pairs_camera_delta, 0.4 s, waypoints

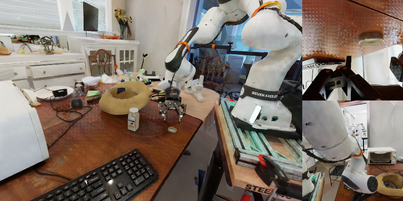R 101 99 706, -9 85 -52, 100 7 -5, 65. Camera 421, 8 -91 -41

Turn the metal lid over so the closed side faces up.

position x=+3 y=+5 z=+5 rotation rx=+0.1 ry=-2.1 rz=+1.0 grip=+1
